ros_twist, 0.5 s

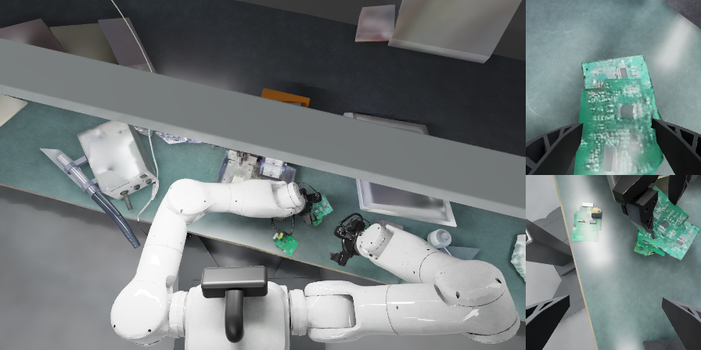R 191 -320 188, 17 26 -95, 84 -54 0, 89. L 331 -242 92, 8 -44 -89, -96 -28 5, 71. Camera 52 -47 1344, 31 -1 -95, -2 -100 1

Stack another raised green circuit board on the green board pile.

right_twist: {linear: {x: 0.000, y: 0.000, z: 0.000}, angular: {x: 0.00, y: 0.00, z: 0.00}}
right_gripper: {position: 0.046}
left_twist: {linear: {x: 0.002, y: -0.002, z: 0.003}, angular: {x: 0.00, y: -0.01, z: 0.00}}
left_gripper: {position: 0.090}
